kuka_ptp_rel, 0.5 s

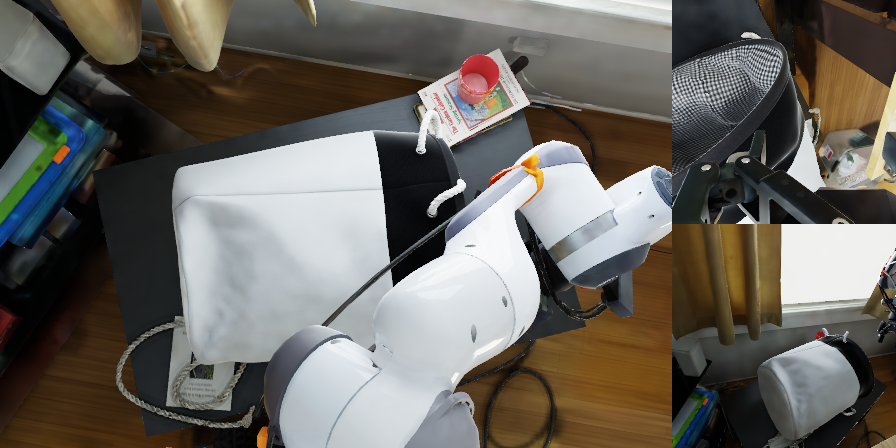R joints 16 35 -53 -115 33 99 -135, 394 -214 412, -36 39 -85, -89 12 43, 88. Camera 289 31 1683, 15 2 -99, 8 -100 0

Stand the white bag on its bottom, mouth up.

PTP_REL {A1 -11.15, A2 13.54, A3 7.82, A4 14.45, A5 1.99, A6 -10.47, A7 -1.48}
GRIP(87.7)
